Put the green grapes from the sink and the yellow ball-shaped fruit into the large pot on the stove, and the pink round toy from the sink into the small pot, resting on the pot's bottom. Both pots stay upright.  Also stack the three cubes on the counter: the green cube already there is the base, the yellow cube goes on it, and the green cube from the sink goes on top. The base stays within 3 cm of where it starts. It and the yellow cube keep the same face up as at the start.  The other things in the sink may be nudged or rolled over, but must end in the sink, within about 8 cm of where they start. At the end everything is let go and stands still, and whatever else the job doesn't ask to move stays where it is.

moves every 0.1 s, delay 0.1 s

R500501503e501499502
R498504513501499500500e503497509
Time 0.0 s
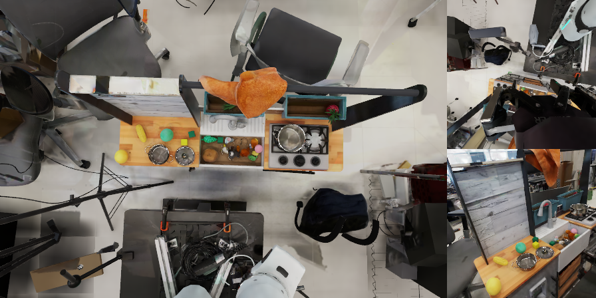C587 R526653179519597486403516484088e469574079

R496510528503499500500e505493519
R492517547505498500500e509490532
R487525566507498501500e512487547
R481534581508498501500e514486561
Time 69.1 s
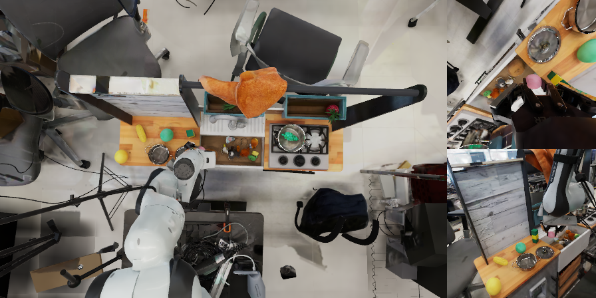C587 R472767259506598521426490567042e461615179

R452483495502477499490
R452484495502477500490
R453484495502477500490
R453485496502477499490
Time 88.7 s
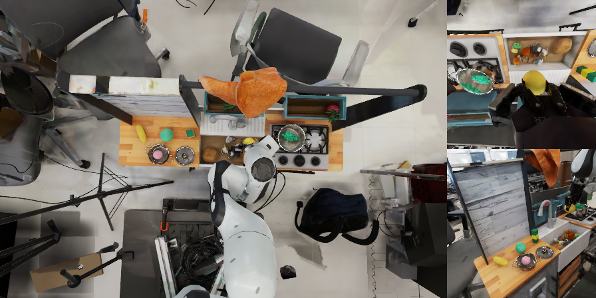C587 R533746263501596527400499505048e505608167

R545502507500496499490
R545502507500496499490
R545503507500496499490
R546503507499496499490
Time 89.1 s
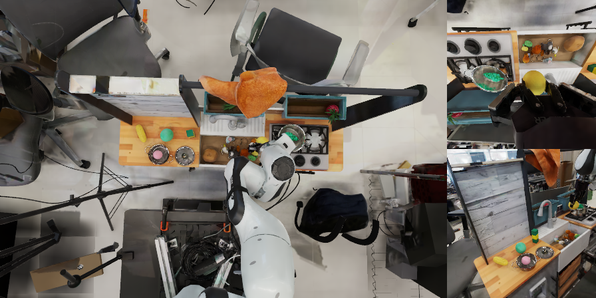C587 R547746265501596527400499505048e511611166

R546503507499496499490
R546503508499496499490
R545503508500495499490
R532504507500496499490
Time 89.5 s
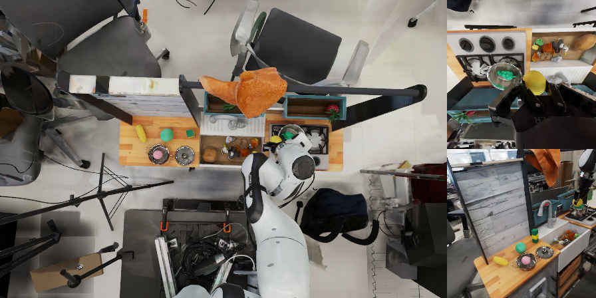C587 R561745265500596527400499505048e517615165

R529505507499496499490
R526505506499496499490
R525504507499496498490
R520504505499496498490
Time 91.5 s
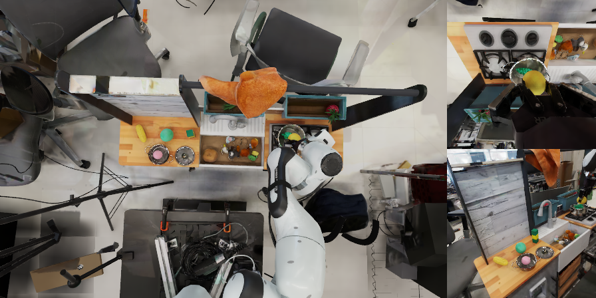C587 R578748268500596528400500502048e524627164

hold
hold
hold
hold
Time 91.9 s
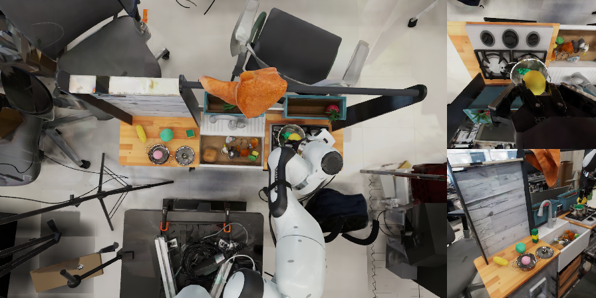C587 R579748268500596527400500501048e524628165

R500503500
R500506500
R501508500
R502510500
R502509501
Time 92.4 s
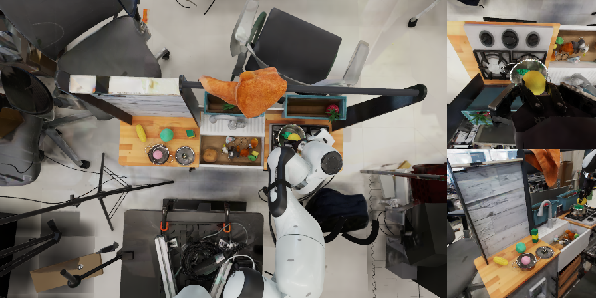C587 R579750268500596527400500500048e524629165

R502506501
R502503501
R502501501
hold
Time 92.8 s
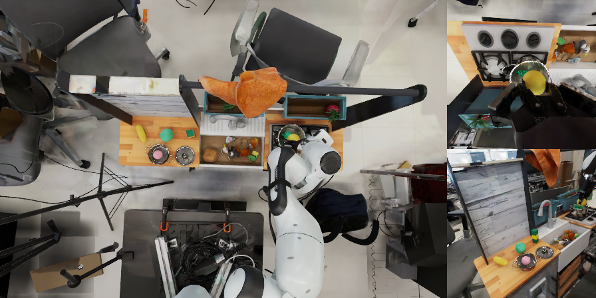C587 R579751268499596527400499500048e525630165

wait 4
R501509500501502499490
R501515500501503499490
R502516500501503499490
R502517501500503499490
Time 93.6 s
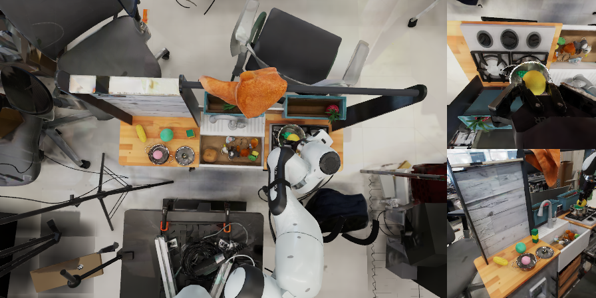C587 R579754268499596527400499501048e525632165

R503515502500503499490
R504513503501503499490
R505510503501503499490
R505510502501503499490
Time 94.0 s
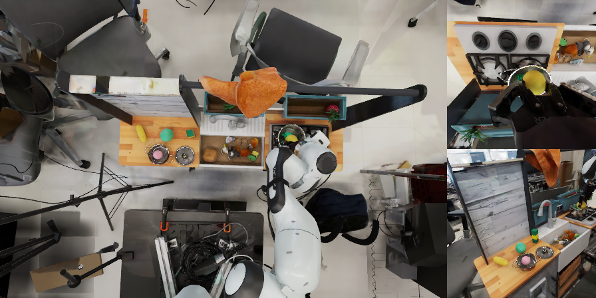C587 R578758267499596527400499501048e525635166

R504509501501503498490
R504510501501503498490
R503509501
R503506501
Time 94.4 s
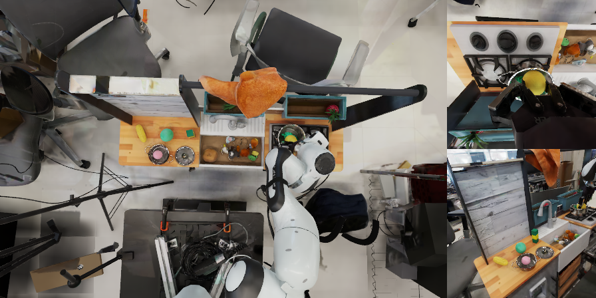C587 R578761267499596527400499502048e525637166

R503503501
R504501501
R504500501
R504500501
R503500501
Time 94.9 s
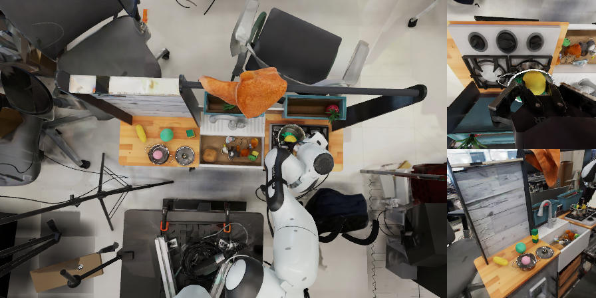C587 R579762267500596527400499502048e525637167

R502501501
hold
hold
hold
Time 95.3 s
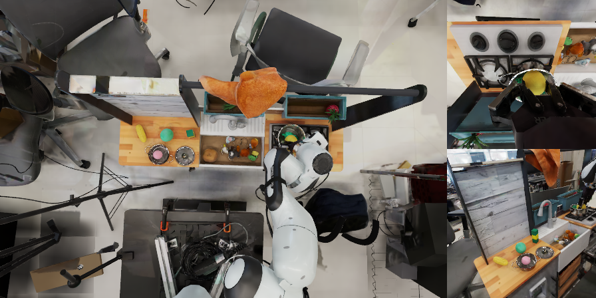C587 R579762268501596527400501503048e525638167

R500499500500500501521
R500499499500500501521
R500499499500500501521
R500498499500500501515
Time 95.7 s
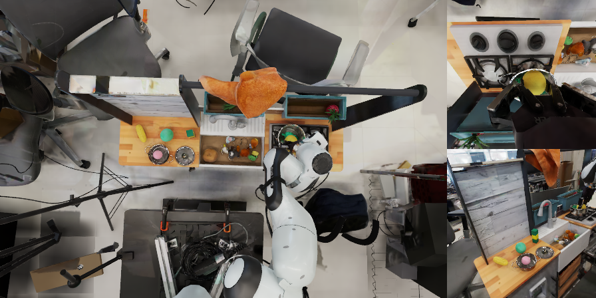C587 R579762268502596527400501504062e525638167

R500498499500500501506
R500498499
R499489499
R499479499
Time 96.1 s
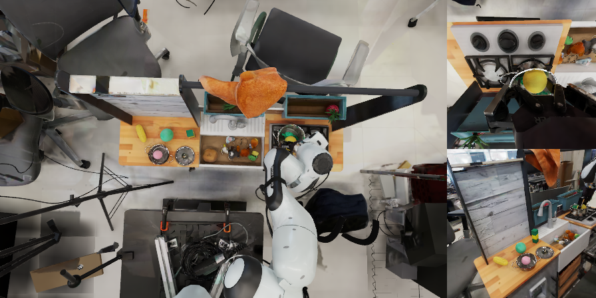C587 R580762268502596528400501504069e525637167

R497461495
R495446489
R491437473
R487434457498499503500
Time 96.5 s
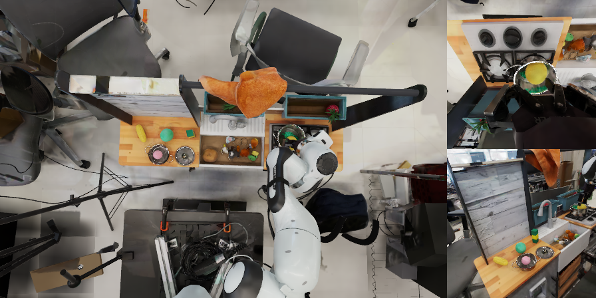C587 R583751269504595530400503504069e525630165

R483440447497499503500
R480447442497499503500
R478459448497498503500
R477468457498497503500
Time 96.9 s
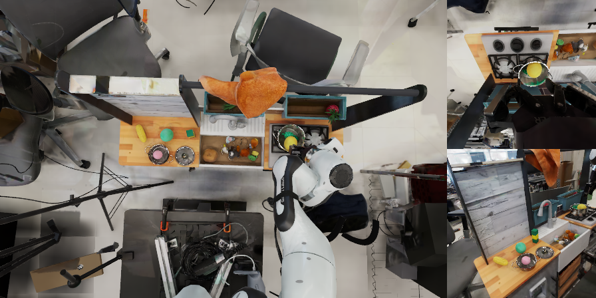C587 R583736258504596528400502506069e524615158

R479480470499497502500
R481488480499497502500
R484493487500497502500
R486495492500497501500
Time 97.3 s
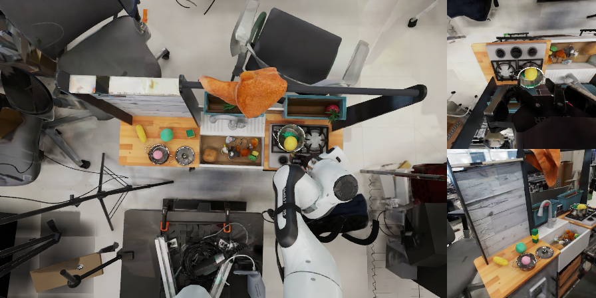C587 R581732252503596527400501506069e523608154

R488495494500497501500
R490495495501497501500
R491494495
R495495496
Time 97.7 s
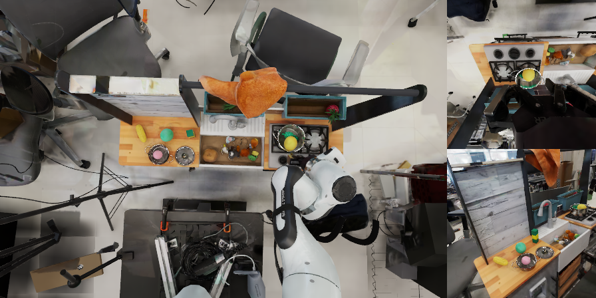C587 R579732251501596527400500505069e522607153

R498497497
hold
hold
R501502502
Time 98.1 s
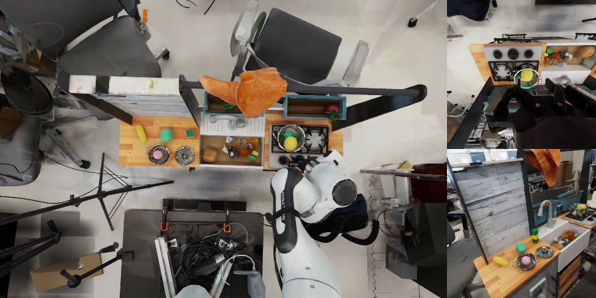C587 R578730250501596527400500504069e521605152

R501502503
R501501503
R501501503
R501501502
R502501502
R502502502
R502502502
R502501502
R502501502
R502501502
R501502502
R501502502
hold
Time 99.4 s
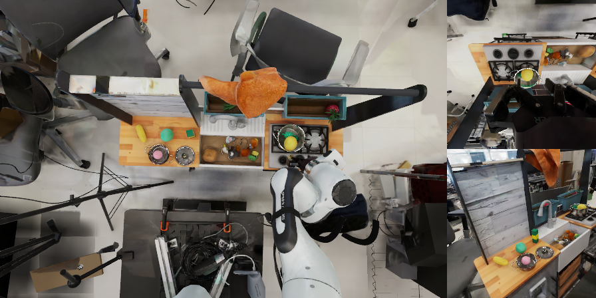C587 R578730250501596528400500504069e522605152

hold
hold
hold
hold
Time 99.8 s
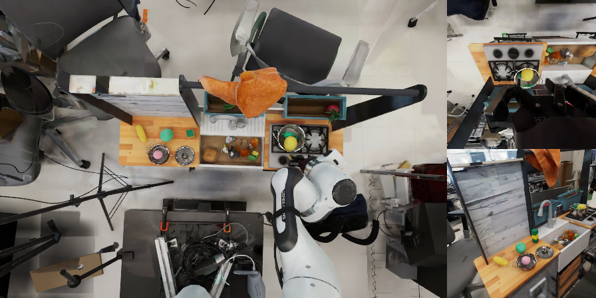C587 R578731250501596528400500504069e522605152

done
